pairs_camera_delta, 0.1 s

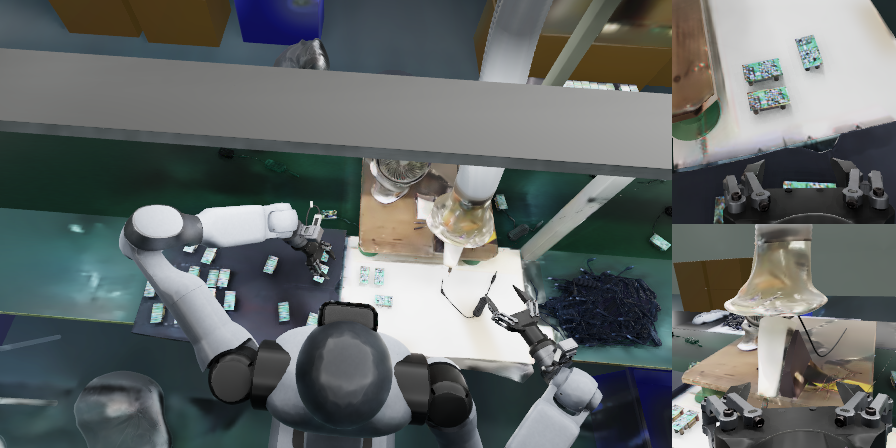R 465 190 1099, -32 -69 65, 95 -25 20, 90. L -17 147 1289, 47 54 70, -30 84 -45, 70. Camera 1270, 2 -46 -89

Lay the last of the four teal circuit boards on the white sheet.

L: position x=-43 y=-4 z=+4 rotation rx=+0.3 ry=+1.1 rz=+2.9 grip=+1
